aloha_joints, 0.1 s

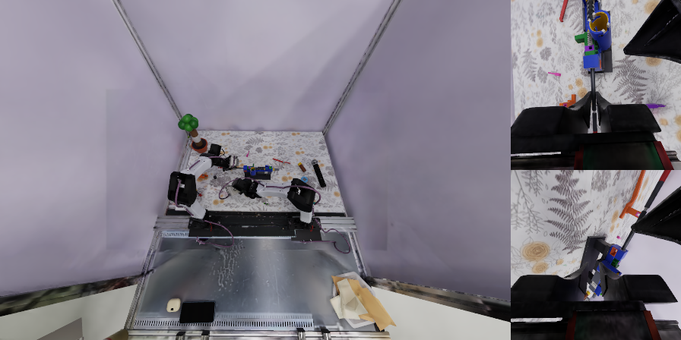R joints 68 107 68 -17 28 -54, 258 53 81, 64 29 -72, 66 28 70, 24. L joints -12 95 64 -33 47 75, 343 134 106, 14 -78 -61, -97 2 -26, 9. Camera -175 -4 972, 50 0 -87, 1 -100 0
[-0.204, 1.661, 1.110, -0.567, 0.825, 1.306, 0.10, 1.188, 1.868, 1.195, -0.296, 0.497, -0.947, 0.28]

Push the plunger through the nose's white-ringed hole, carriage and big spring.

[-0.218, 1.669, 1.119, -0.557, 0.827, 1.290, 0.00, 1.188, 1.868, 1.195, -0.296, 0.497, -0.947, 0.26]
